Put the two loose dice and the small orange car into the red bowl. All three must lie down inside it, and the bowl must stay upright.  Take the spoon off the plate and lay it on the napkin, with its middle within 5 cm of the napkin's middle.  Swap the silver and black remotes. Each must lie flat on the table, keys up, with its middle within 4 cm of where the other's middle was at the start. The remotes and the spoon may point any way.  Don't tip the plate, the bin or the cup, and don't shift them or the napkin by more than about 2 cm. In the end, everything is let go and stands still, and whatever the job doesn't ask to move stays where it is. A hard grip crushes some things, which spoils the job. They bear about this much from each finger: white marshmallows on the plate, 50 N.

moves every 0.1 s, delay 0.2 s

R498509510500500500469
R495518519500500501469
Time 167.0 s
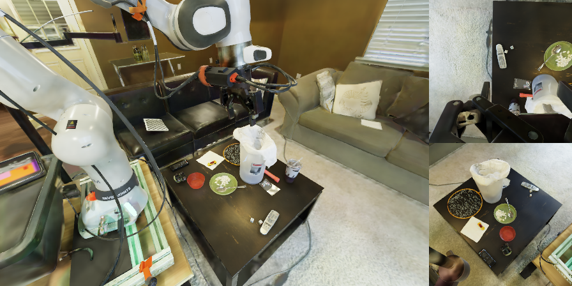C536 R521568368516599495438514577084e402472333

R491534537501501501472
R488547552501502501482
R486557562501502502492
R485563567501502502500
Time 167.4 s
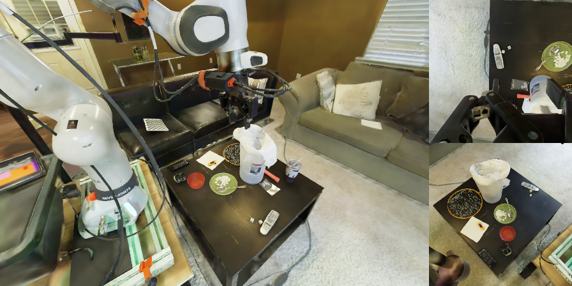C536 R519575376515599495438513577052e406472335

R485565569501502503500
R486566569501503503500
R487566569502503503500
R487566570502503503500
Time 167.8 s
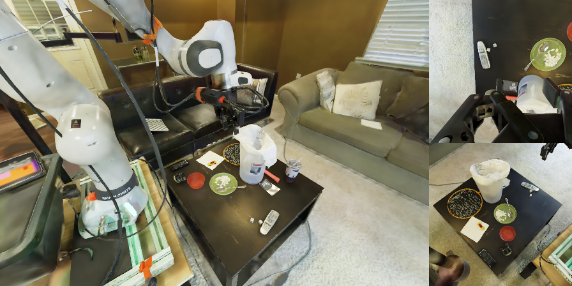C536 R514591393514599495438512577052e416470342

R489566570501503503500
R491566571501503503500
R493568571500503503500
R494570571500502503500
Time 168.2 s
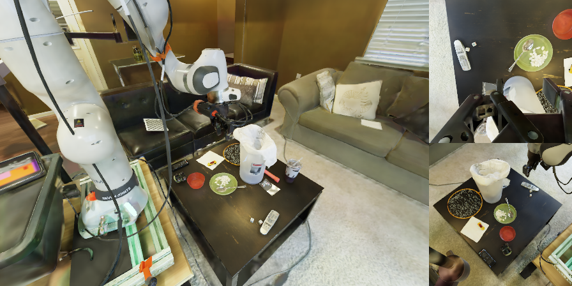C536 R506612415511599497439509579052e434473356

R494572571500502502500
R495574570501502502500
R495575569501502502500
R496576568
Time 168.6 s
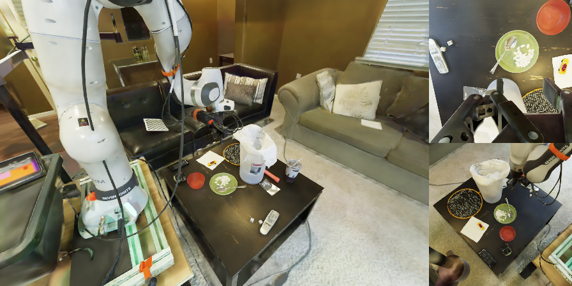C536 R502629432508600498440506579052e448480370

R497578566500502501500
R498579566500502501500
R498581565
R499582564500502500500
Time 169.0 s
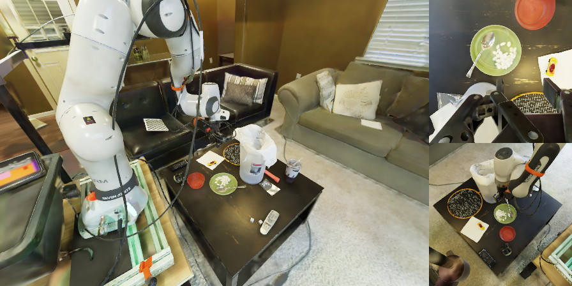C536 R496652453504600499441503580052e460498389

R500583563
R500584563501503500500
R500584562
R499584561500503500500
